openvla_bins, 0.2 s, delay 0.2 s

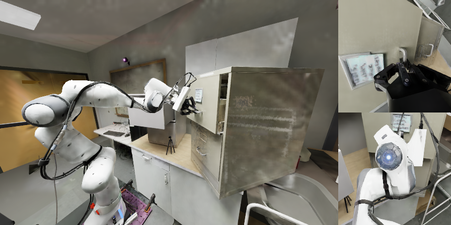R 172 -9 664, 83 44 34, -49 87 6, 13. Camera 686, -4 -97 -23

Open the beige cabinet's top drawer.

109 130 123 127 128 130 0
